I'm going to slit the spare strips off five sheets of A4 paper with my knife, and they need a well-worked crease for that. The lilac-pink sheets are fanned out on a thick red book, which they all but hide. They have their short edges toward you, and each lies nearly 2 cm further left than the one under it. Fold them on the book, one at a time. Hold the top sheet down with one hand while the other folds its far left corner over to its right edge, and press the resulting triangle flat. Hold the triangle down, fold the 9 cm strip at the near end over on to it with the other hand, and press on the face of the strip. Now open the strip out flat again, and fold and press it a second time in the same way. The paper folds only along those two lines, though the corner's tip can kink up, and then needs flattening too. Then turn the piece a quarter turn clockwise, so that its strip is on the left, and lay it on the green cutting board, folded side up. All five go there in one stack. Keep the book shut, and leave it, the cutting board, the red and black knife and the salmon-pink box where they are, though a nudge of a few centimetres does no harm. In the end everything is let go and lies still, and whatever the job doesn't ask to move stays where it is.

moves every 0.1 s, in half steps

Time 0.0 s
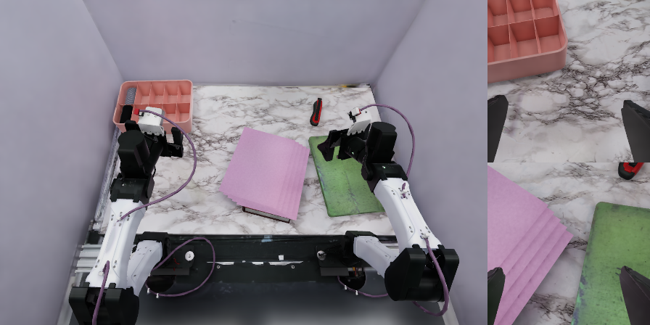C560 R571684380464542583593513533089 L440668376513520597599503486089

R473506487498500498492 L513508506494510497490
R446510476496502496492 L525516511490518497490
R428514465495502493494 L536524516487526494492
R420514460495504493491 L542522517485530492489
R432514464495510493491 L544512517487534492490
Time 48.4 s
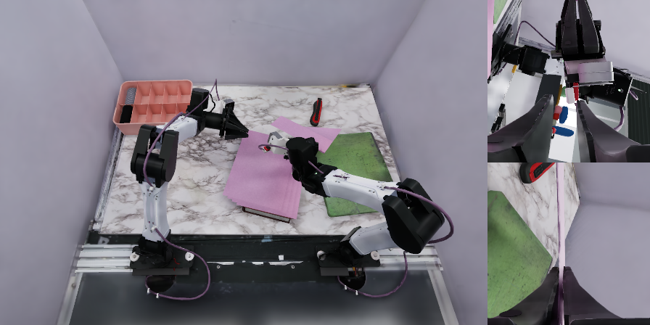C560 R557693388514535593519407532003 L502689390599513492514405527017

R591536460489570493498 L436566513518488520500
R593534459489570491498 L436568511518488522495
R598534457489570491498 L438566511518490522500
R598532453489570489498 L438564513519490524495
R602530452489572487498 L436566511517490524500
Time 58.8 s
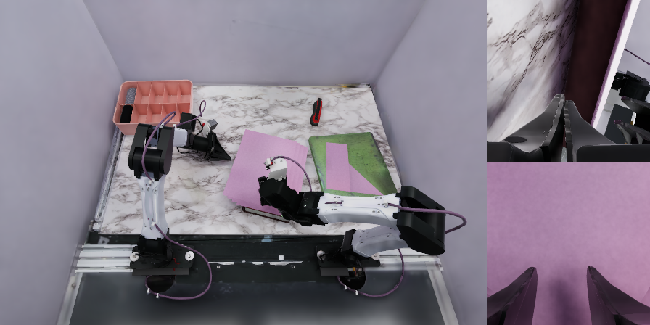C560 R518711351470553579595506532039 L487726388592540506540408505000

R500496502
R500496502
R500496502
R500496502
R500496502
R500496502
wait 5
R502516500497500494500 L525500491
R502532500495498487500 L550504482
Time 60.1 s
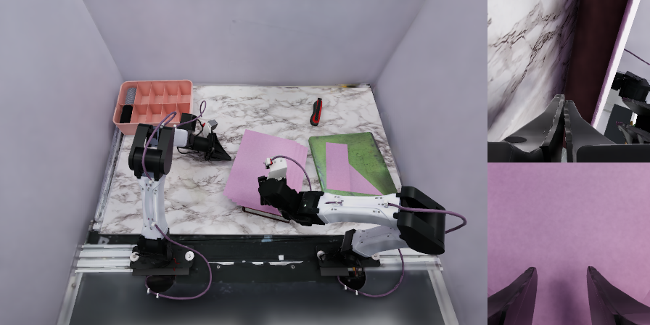C560 R518710351470553579595506532039 L488727386592540505539408505000

R502544500494498485500 L548500483
R502552498492498481500 L534490498
R518562486486496478500 L508478519508494501500
R533570476481494474500 L493474525508492501500
R533558476482494478500 L489476521508492503500
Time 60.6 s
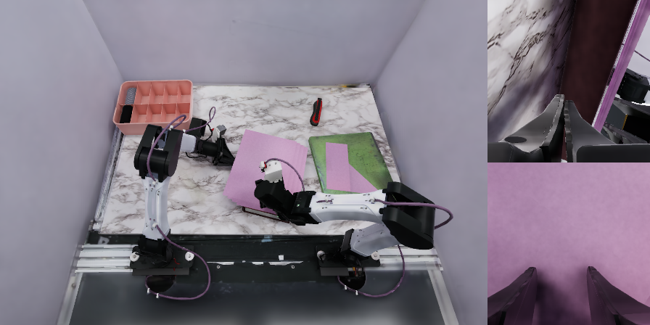C560 R519717350475559577594498533039 L495728383592539502539408507000

R529550479486496482500 L490466519508494503500
R524544481488496484500 L490456519510494501500
R524544481488496484500 L490446517508494501500
R526544481488496484500 L490440517506494503500
R526544483488496484500 L497436510504494502500
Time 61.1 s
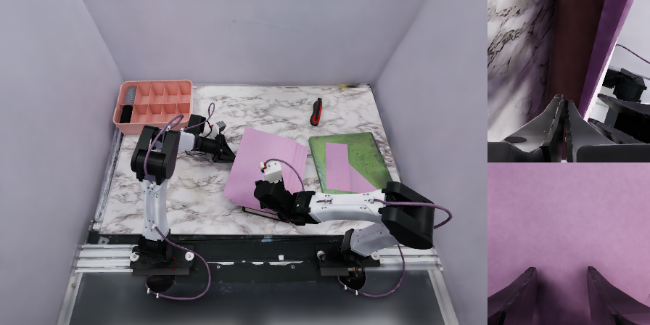C560 R519717350475559577594497533039 L495723383592539503539408505000

R524542483488496484500 L505434507502494502500
R524540483488496484500 L516430498504496502500
R524538483490496485500 L525430489
R524538483490496485500 L535440476
R524538483490496485500 L540452464
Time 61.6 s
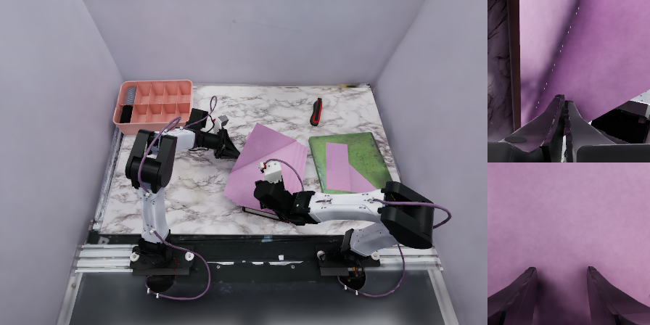C560 R519718350475559576594497533039 L499712381592539504538408504000

R524538483490496485500 L541474460500494504500
R524538483490496485500 L542486467502494502500
R524538483490496485500 L543494475504492502500
R524538483490498485500 L544498483508492501500
R524536483489498487500 L552496504508486515500
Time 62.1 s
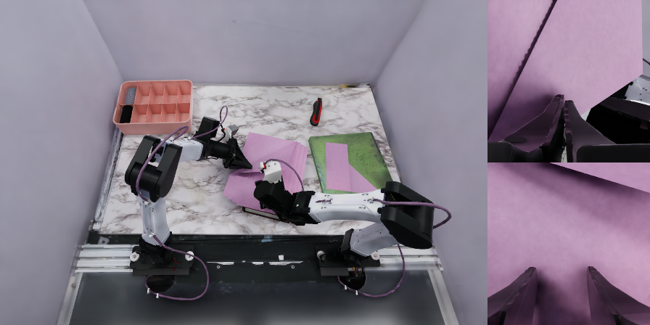C560 R519718350475559576594497533039 L507713370591541501541409508000

R524536483489498487500 L558490523511482529500
R526538485490498485500 L562484537511476540500
R524538483490498485500 L563478546511474546500
R524538483490498485500 L557482547508472551500
R524536483489498487500 L551492542506470555500
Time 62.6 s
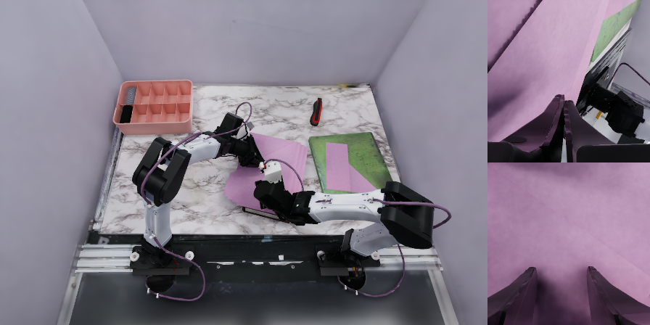C560 R519718350475559576594497533039 L520712372582557508557418507000

R526536485489498487500 L526520535499474546500
R524536485489498487500 L503556527492480537500
R524538483490498485500 L482582518484484530500
R524536483489496487500 L478582520485486524500
R524536483489498487500 L476564515489488521500
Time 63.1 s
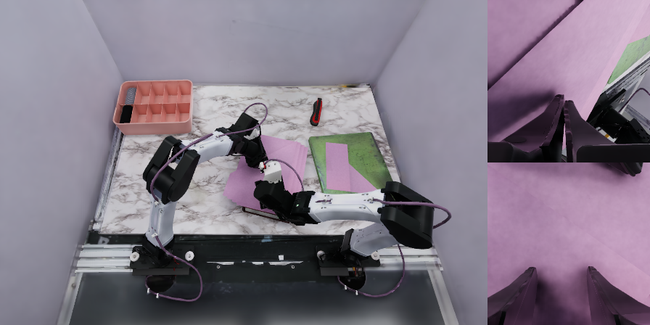C560 R519718350475559576594497533039 L525718373568573510571431514000

R524536485489498487500 L476548515494490517500
R524536483489496487500 L473544511496492520500
R524538483490498485500 L473544511496492518500
R524536483489498487500 L471550509494492519500
R524536483489496487500 L467556506491492521500
R526536485489498487500 L465560504491492523500
R524536483489498487500 L462566502491492525500
R524536483489496487500 L460570499489492527500
R524536483489496487500 L456574499489492529500
R524536483489498487500 L454580497488490531500
R522536480489496487500 L454580497488490531500
R524536483489496487500 L454578497488490531500
R524536483489498487500 L454578497488490531500
R524536483489498487500 L454578497488490531500
R524536483489496487500 L454580497488490531500
R524536483489498487500 L454578497488490531500
R524536483489498487500 L454580497488490531500
R524536483489496487500 L454578497488490531500
R524536483489498487500 L454578497488490531500
R513516491495498493500 L466558498491494523500
R498494498500500500500 L478536499494496515500
R500464500 L488516501497498508500
R500434498 L500496502500500500500
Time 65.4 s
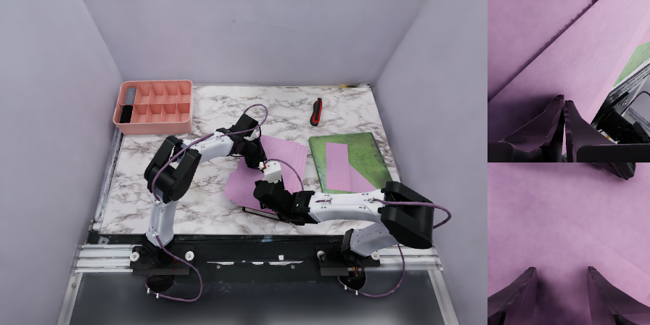C560 R519717350476561576594496533039 L524719373567574510572432515000

R510418519500488502500 L500484502
R515406544501476506500 L498470504
R514410556505470511500 L495464505
R514418568507462511500 L495448505
R504426567509450511500 L499434508
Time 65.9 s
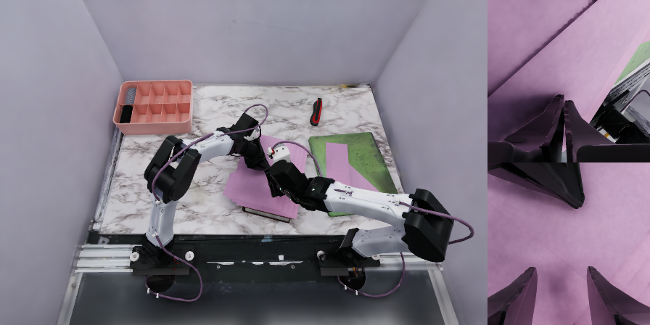C560 R527709357470565570590495543039 L524719372565575508573434517000

R493432556511454513500 L501430510
R489434557516454516500 L473436505509502491500
R481434558520452518500 L444452495510504485500
R480432564524452521500 L423466487508508481500
R487436575526454521500 L409478489509508477500
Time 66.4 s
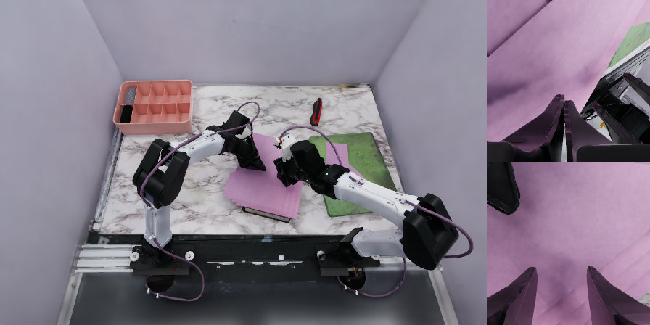C560 R533709366456567560579497561039 L516713369569572507570431518000

R485440577528452521500 L414478492513512473500
R481446574528450519500 L423478489515514474500
R485446575530450520494 L425474485517516472500
R485444577532450520494 L423472485520518470500
R487442577534450520495 L423474483517516472500
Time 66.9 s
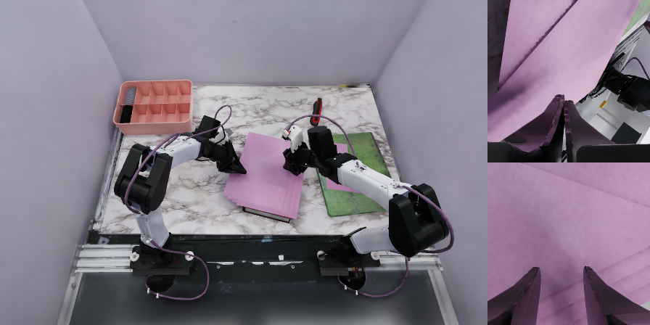C560 R537710375443565550566499575033 L501713366577564505562424516000

R489444579534450518500 L422480479517518472500
R493446578534450516500 L421488473515518472500
R495446576534450516500 L423492467513518473500
R490464555525462513500 L424502457511518473500
R484484530515472510500 L429510449511520473500
